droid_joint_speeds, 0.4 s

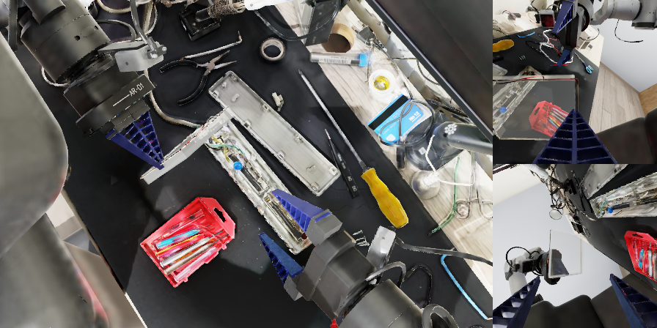R joints -30 -65 46 -86 -150 68 -88, 278 -116 178, -6 96 -28, -39 -28 -87, 95. L joints -71 83 -114 -133 50 -22 58, 194 27 202, 10 -94 -33, -79 -27 55, 2. Camera 176 -200 951, 14 21 -97, 82 -57 0

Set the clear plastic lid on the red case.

[0.08, 0.39, -0.02, 0.26, -0.18, 0.09, -0.16, 0.00, 0.39, -0.21, 0.27, 0.44, -0.55, -0.61, -0.26, 1.00]
